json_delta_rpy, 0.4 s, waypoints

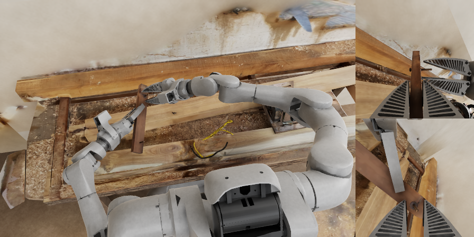R 584 165 246, 39 71 -58, 67 22 71, 35. L 542 205 221, 75 -60 -26, -26 -64 72, 27. Camera -115 138 1203, 51 -8 -86, -16 -99 0

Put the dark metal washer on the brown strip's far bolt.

{"right": {"position": {"x": -3.3, "y": -7.1, "z": 7.9}, "rotation": {"roll": 0.0, "pitch": 0.0, "yaw": 0.1}, "grip": 0.31}, "left": {"position": {"x": 0.0, "y": 0.0, "z": -0.1}, "grip": 0.00}}
